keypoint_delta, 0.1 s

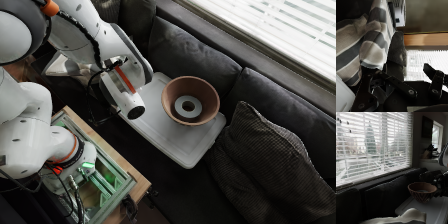R -276 661 565, -49 28 82, -9 -96 27, 87. Camera 1119, 0 89 45, 100 0 0

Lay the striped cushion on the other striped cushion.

R501500499500499501499499501
